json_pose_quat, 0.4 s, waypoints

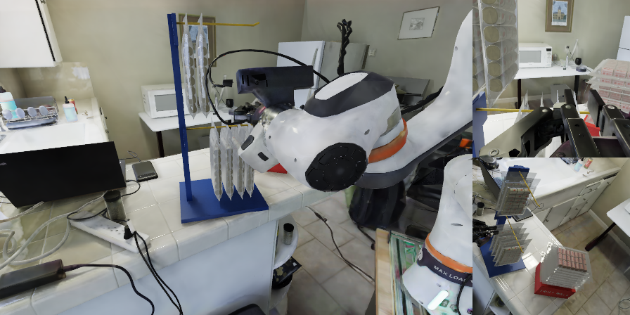R 515 144 341, 69 -73 -1, -73 -69 2, 21. Camera 264 652 466, 46 -78 -42, -86 -51 0
{"arm": {"position": [0.515, 0.144, 0.341], "rotation": [0.286, 0.654, -0.275, 0.644], "gripper": 0.021}}

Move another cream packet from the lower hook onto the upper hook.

{"arm": {"position": [0.493, 0.129, 0.273], "rotation": [0.273, 0.654, -0.273, 0.651]}}
